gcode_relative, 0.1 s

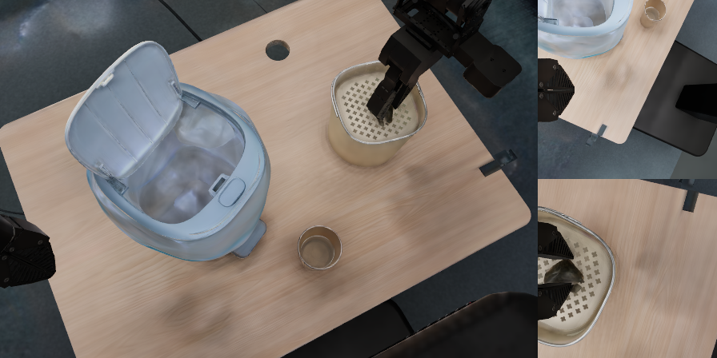R 401 -308 117, -3 8 -100, -24 97 9, 28. L 331 203 340, -21 -11 -97, -45 89 0, 0. Camera 157 30 835, 29 -15 -95, -45 -89 0

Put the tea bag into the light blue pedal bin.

T1 G91 G1 X0.0 Y0.0 Z0.0 A0.0 B0.0 C0.0 S26.7
